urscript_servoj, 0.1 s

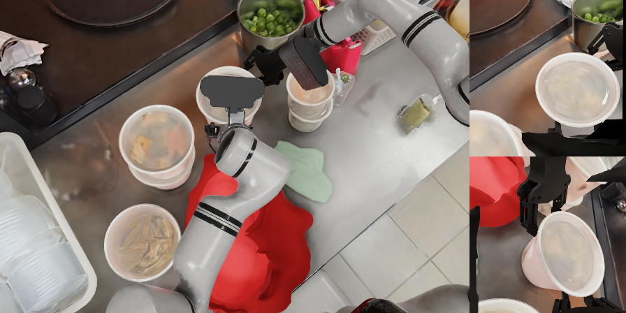R joints 53 77 -105 -32 -81 -67 59, 543 -252 87, 42 46 -78, 84 13 53, 28. L joints -93 -117 113 48 139 71 -208, 471 -133 88, 48 -25 -84, -60 -79 -10, 58. Camera 206 53 792, 27 -21 -94, -61 -79 0
servoj([0.9181, 1.3502, -1.8361, -0.5573, -1.4088, -1.1624, 1.0354]) # right
rq_move(141) # right
servoj([-1.6305, -2.0456, 1.9681, 0.8379, 2.4272, 1.2379, -3.6318]) # left
rq_move(17) # left

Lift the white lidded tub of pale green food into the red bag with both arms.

servoj([0.9024, 1.3526, -1.8473, -0.6019, -1.4184, -1.1681, 1.0679]) # right
rq_move(136) # right
servoj([-1.6659, -2.0375, 2.0067, 0.8015, 2.3779, 1.2078, -3.6377]) # left
rq_move(21) # left
